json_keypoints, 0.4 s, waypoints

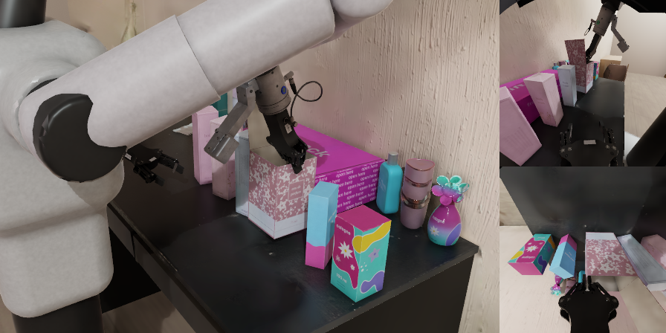R 436 -33 171, 40 1 -91, 1 100 2, 3. L 305 247 83, 46 -80 -37, -86 -50 1, 70. Camera -118 -704 559, 51 76 -41, 83 -56 0
{"right": {"points": [387.2, -34.6, 280.7, 435.5, -44.6, 170.7, 435.7, -21.7, 171.1]}, "left": {"points": [249.6, 343.6, 127.8, 266.5, 224.5, 83.6, 344.1, 269.6, 82.9]}}

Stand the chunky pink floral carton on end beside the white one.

{"right": {"points": [392.5, -32.9, 252.8, 443.4, -42.5, 144.1, 443.5, -22.5, 144.2]}, "left": {"points": [250.2, 343.7, 128.0, 266.7, 224.7, 83.0, 345.0, 269.9, 83.2]}}
